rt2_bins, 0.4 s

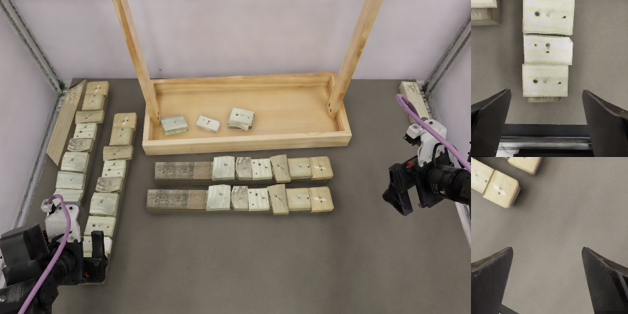R 312 -332 198, 60 35 -72, 51 -86 0, 80. L 178 339 98, 61 0 -79, 0 -100 0, 86. Camera -20 6 875, 51 1 -86, 1 -100 -1

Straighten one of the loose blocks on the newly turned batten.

0 128 128 128 128 128 128 23 132 129 113 129 128 129 4
